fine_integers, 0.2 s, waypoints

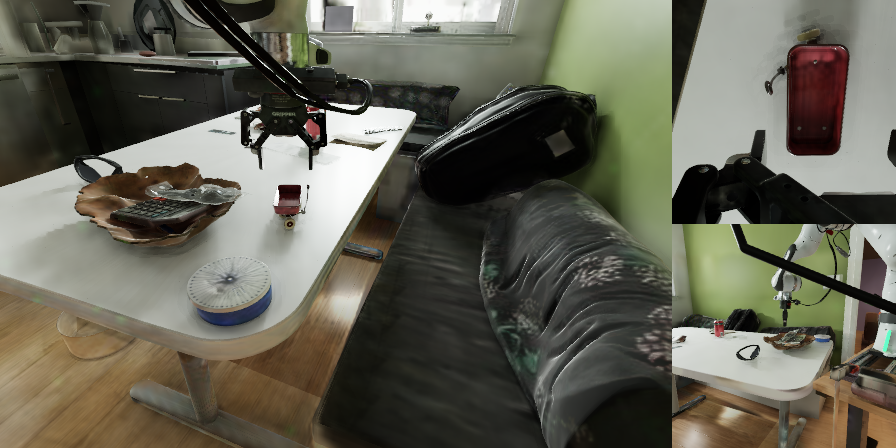R 642 -72 92, 0 0 -100, -70 72 0, 86. Camera 263 -514 307, 66 56 -50, 65 -76 3
64167,-7214,9181,-11786,29117,38,8584

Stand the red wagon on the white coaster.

64390,-7275,5822,-11787,29122,49,7068
